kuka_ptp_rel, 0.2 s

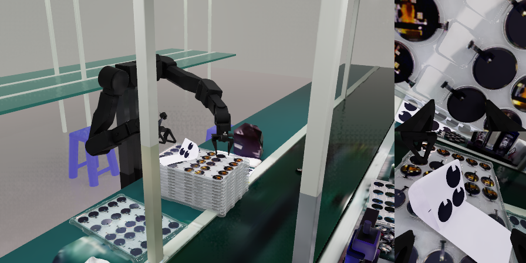R joints 8 15 2 -130 1 5 52, 375 -226 230, 93 2 -36, 13 -94 31, 99. L joints 76 10 -87 29 75 -14 -69, 598 -100 177, 13 -16 -98, -81 -59 -1, 53. Camera 1376 -1470 861, -52 78 -34, 83 56 0

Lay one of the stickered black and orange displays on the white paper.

L: PTP_REL {A1 -0.05, A2 -0.12, A3 0.03, A4 0.16, A5 -0.06, A6 0.07, A7 0.05}
L: GRIP(53.4)
